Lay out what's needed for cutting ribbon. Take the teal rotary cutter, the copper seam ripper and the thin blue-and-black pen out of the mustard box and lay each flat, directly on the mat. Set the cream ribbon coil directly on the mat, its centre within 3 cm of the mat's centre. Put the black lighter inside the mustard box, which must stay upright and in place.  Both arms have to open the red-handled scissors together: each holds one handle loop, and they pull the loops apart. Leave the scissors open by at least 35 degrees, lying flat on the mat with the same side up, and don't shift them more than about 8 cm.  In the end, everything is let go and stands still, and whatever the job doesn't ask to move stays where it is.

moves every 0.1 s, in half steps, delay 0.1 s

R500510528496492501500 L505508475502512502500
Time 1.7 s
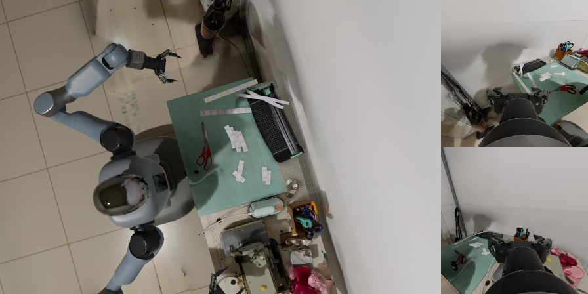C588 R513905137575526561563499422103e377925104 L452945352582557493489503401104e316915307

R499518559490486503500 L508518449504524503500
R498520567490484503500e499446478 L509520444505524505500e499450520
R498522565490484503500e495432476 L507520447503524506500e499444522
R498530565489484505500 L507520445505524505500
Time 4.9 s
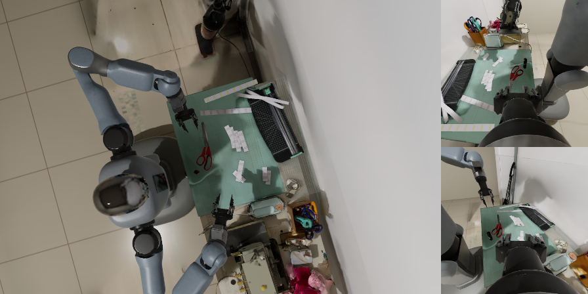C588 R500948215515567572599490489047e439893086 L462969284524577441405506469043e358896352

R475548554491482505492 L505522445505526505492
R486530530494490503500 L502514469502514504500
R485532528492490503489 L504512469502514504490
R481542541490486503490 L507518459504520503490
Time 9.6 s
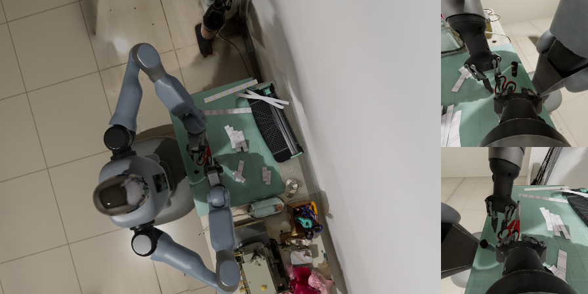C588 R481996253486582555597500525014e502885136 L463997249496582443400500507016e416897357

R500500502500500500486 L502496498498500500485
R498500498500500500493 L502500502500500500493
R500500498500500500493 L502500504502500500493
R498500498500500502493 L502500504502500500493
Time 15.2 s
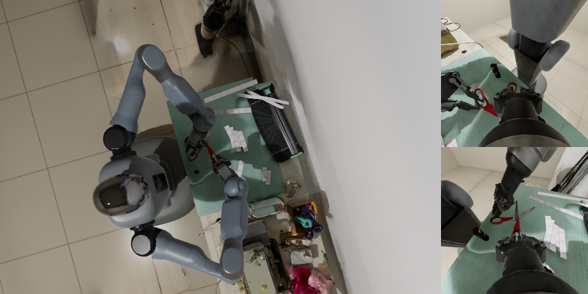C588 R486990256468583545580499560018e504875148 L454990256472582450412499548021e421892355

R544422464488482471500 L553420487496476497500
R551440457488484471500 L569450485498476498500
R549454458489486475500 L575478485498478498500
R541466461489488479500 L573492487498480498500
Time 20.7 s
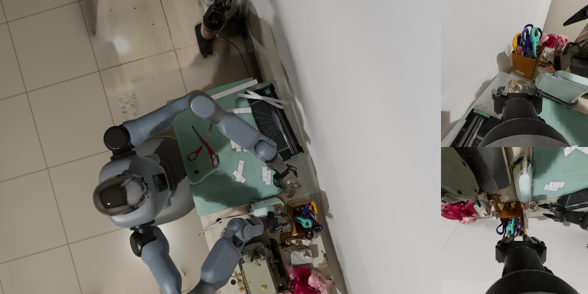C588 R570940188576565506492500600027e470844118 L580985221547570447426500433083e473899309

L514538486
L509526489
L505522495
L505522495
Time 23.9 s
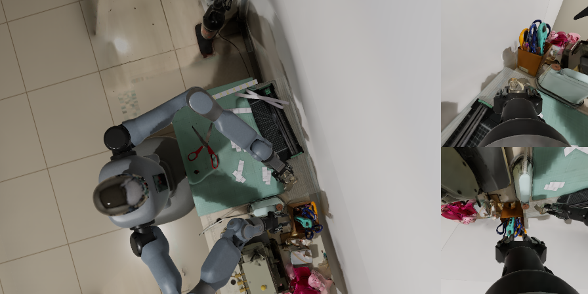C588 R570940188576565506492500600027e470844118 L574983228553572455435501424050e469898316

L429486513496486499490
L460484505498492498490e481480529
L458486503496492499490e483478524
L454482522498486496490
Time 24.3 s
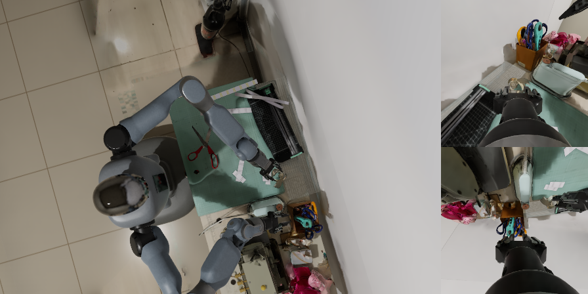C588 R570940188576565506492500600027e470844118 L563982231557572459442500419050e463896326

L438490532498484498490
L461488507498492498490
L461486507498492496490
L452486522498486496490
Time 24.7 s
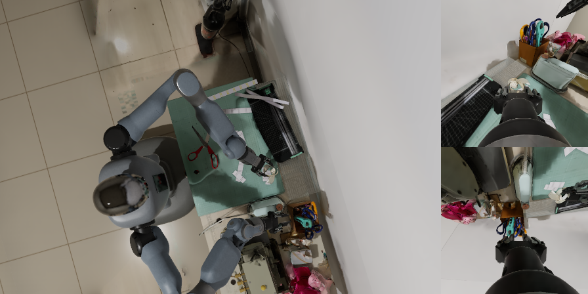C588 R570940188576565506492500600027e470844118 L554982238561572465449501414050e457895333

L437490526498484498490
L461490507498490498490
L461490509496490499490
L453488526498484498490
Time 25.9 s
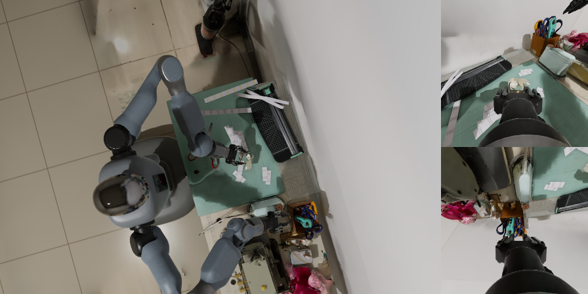C588 R570940188576565506492500600027e470844118 L524982255569571484476501403050e440898346

L435494530496484501490
L462494515498490498490e485490510
L462494515498490498490e489490505
L455490528500484498490
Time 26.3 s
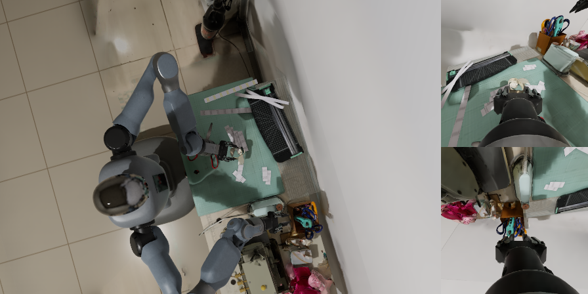C588 R570940188576565506492500600027e470844118 L514982260569571490485501401050e435898349

L440492534498482498490
L462492515498490498490
L462508517498488500490
L461516525498484498490
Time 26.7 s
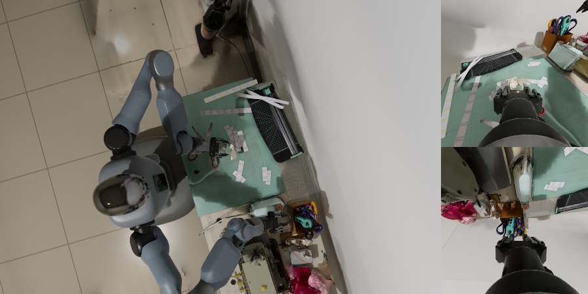C588 R570940188576565506492500600027e470844118 L505982266570571497495501400050e432899351

L451524524498484500490e500502500
L473510513498490498490e511488495
L492512503
L501520504500496498490
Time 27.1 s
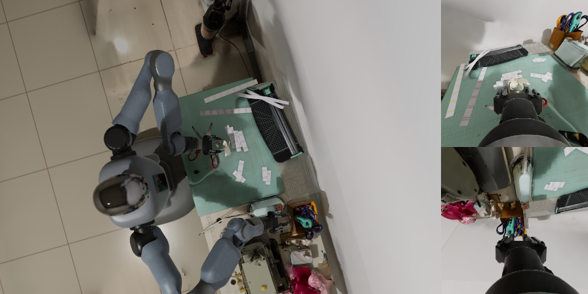C588 R570940188576565506492500600027e470844118 L498987269571571501501500400050e432900351

L499530504
L503520506e523492489
L505516505e525484489
L511508505
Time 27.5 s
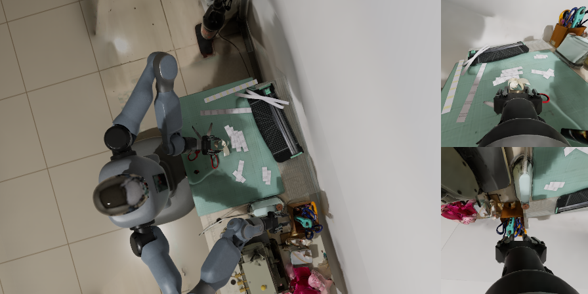C588 R570940188576565506492500600027e470844118 L496993269570572502502500400050e435901349

L510506503
L510506503
L506506501e519488490
L508504503e521486489
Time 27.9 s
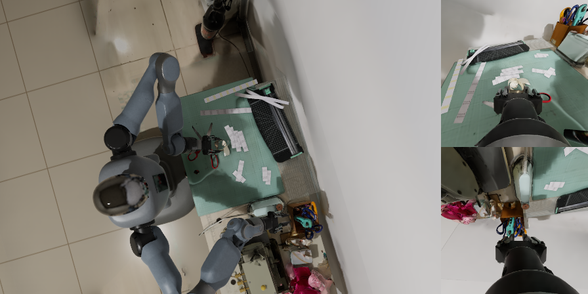C588 R570940188576565506492500600027e470844118 L496995269570572502502500400049e437900348

L510502503
L509504505
L506504503498496498532
L506502503498496498532e509494495
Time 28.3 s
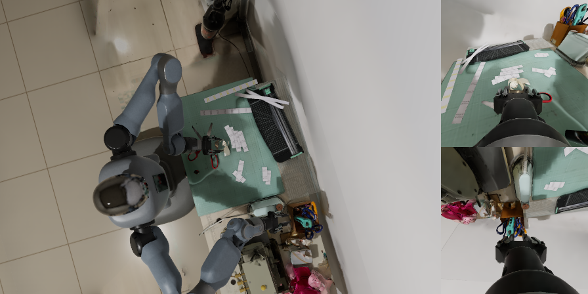C588 R570940188576565506492500600027e470844118 L497996269570571502502500400054e439899347

L504500503500498500525e509492495
L508494503500498498508
L510494501
L510494501
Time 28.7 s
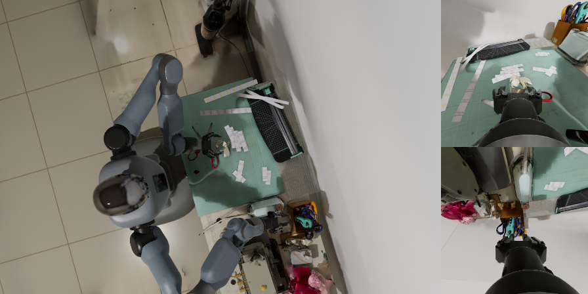C588 R570940188576565506492500600027e470844118 L496996269570571502503500400079e440899347

L506496501
L504496501
L504496501
hold
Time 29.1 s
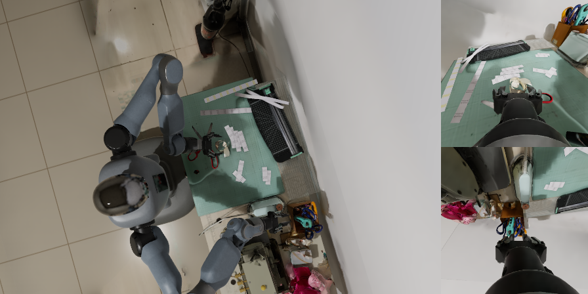C588 R570940188576565506492500600027e471844119 L497996269570571502504500400079e440898347

hold
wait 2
R509514507500514502500 L492474501
R516528512501530504500 L484446500
R515532520501530506500 L488428503498512498505
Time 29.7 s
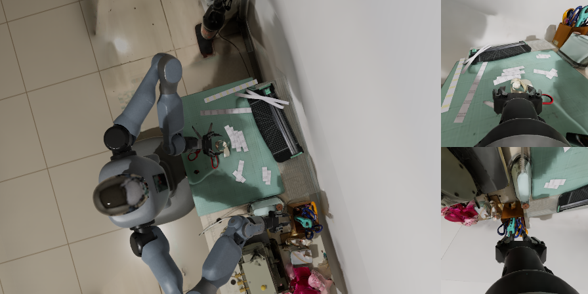C588 R572942188575566498503499600027e475844124 L496991271570571504505500400079e435895349

R514528516501526506500 L497426510498524496505
R516522512501522504500 L503436520499522496500
R514522514501522504500 L494448533498524496505
R514524512501524506500 L486456548498526496505
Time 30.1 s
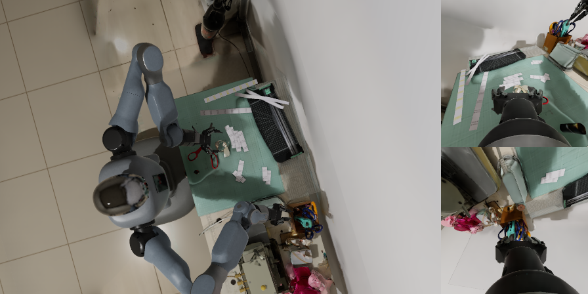C588 R574947191571569485521499598027e485844136 L497978274572569489486499401084e411888356

R514522514501522504500 L481464557498522496500
R516520512501524504500 L480466553497524494506
R514524512501526506500 L482468563498524496505
R516522514501524504500 L484472565498520496500
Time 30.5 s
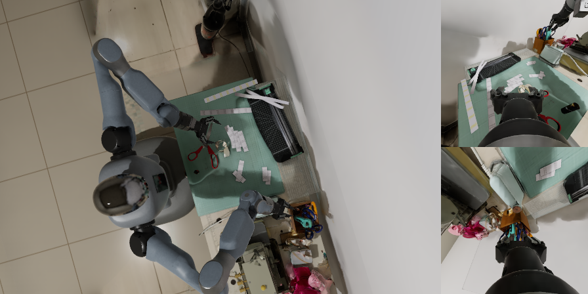C588 R576951193565571474538499592027e492847147 L492971284570567474467498406091e373895356

R514522512501524504500 L488468566497520494506
R514524512501524504500 L484470568498524496505
R516522512501522504500 L485474570498522496500e450512472
R517524508501518504500 L483476571498520496506e470492484
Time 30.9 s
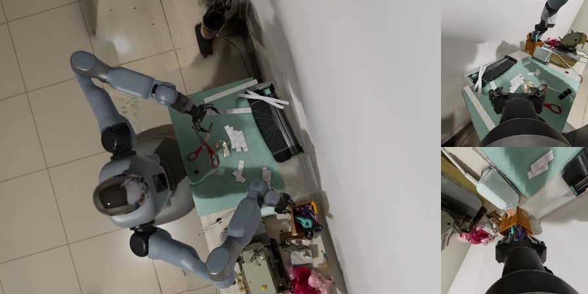C588 R579956195557573464553500585027e497851156 L489964296567563460451498413096e351908348

R520528501502514502500 L479478569499522496505
R518530498500512502500 L482478569499522496500
R515526494500506502500 L482476569498522498500
R514520496 L482476569498524498500
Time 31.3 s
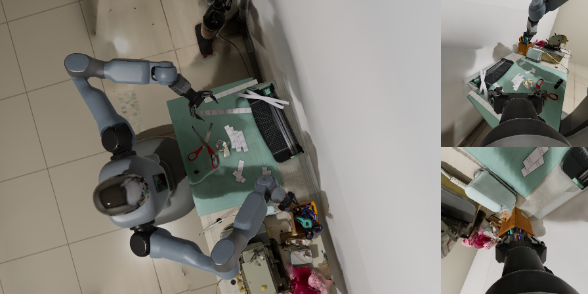C588 R582961195553574460560501580027e500856161 L484959307560561448435498424100e349907346

R511518493 L486478566499520496500
R507514495 L492488545500510498500
R505508495 L492490535500510498500
R504506498 L492488529500514498500
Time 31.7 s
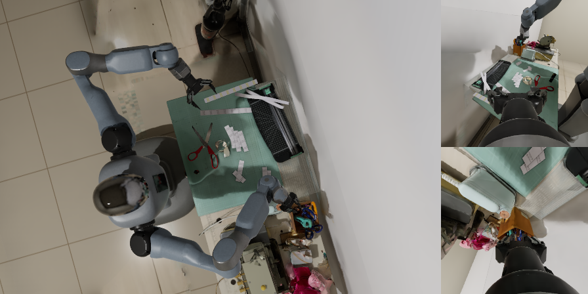C588 R584963194553574460560500580027e501858161 L481955316554559440426499432100e351905348

R502508498 L494488533500510500500
R502508498 L493490527500508500500
R502506498 L495492521500506498500
R502504500 L496494517500504498500
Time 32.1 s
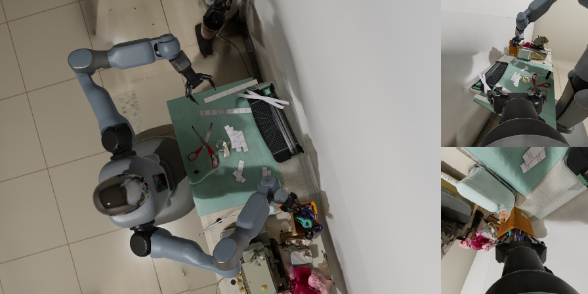C588 R585964193553574460560500580027e502858161 L480953321551558436422500437100e354904350

R500504500 L496496513500504500500
R500504500 L497496510500506500500
R500504500 L497496510
R500506500 L497496510500504500500
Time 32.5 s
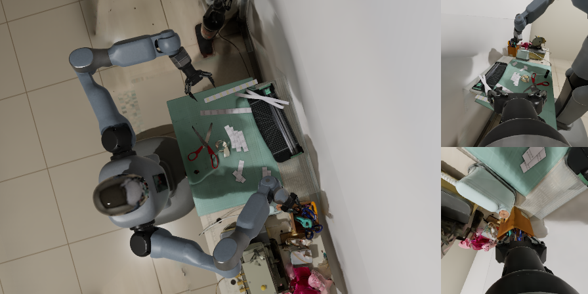C588 R585964193553574460560500580027e502858161 L479952324549558435420500440100e355904350

R502504500 L497496508
L499498506
R500500500500500500473
R500500500500500500473
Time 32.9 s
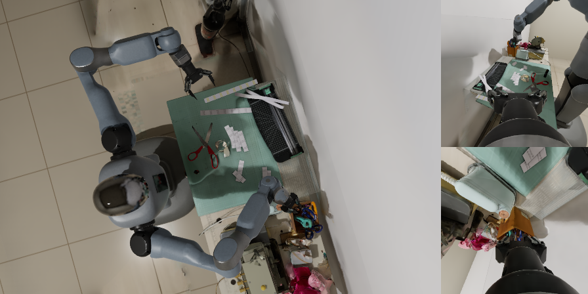C588 R585965193553574460560501580018e502859161 L479951325549558434420500441100e356903351

R500500500500500500483
R500502500500500500494
R500502500500500500494
R500500500500500500494
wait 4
R500476500
R500452500
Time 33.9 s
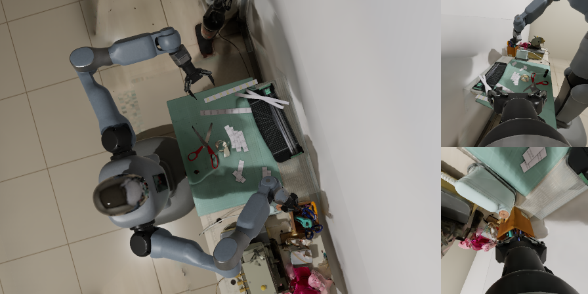C588 R585964193553575460560501580007e501857161 L479951325548558434419500441100e356903351

R500420500
R500408502
R500400502
R500400502
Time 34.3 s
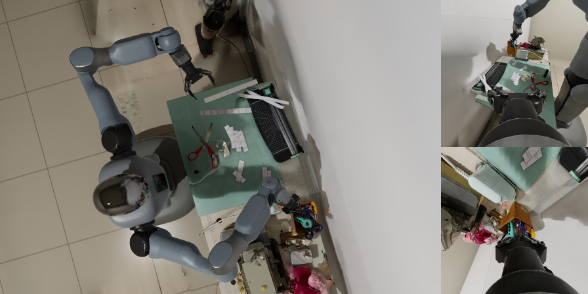C588 R585948193553575460560501580007e497850159 L479951325548558434419500441100e356903351

R502398502
R502396502e462446503
R502434500e472462505
R504470499
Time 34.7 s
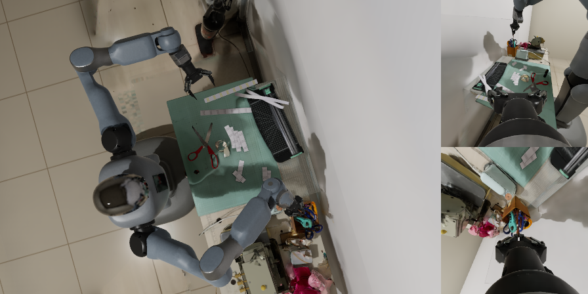C588 R585930193553574460560500580007e492843158 L479951325548558434419500441100e356903351

hold
hold
hold
R471502512509504505494
R442504523519510510494
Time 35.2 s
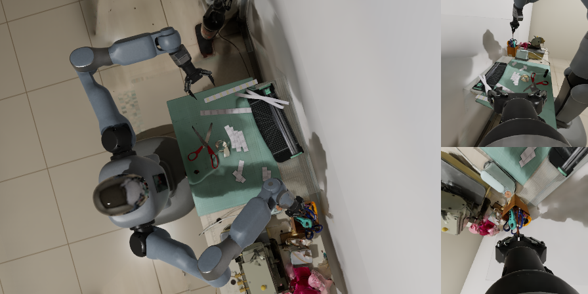C588 R583931194552576461561500579007e490841158 L479951325548558434419500441100e356903351

R446500523519510508494
R446500521519510508494e478478485
R435506524522510511494e476476483
R442498521519510508494
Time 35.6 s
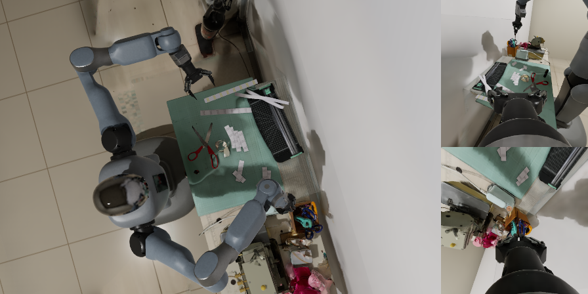C588 R570932199543585469567493574007e488839153 L479951325548558434419500441100e356903351

R442506517519510510494
R434512518522512511494
R438512516521510509494e480492468
R437516514521510509494e478492467
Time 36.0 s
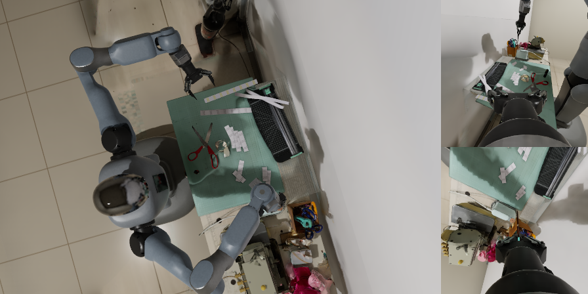C588 R558934203534592480573487567007e484838146 L479951325548558434419500441100e356903351

R437520508521512509494
R440522506519510510494
R438526506519510510494
R436530504522512511494
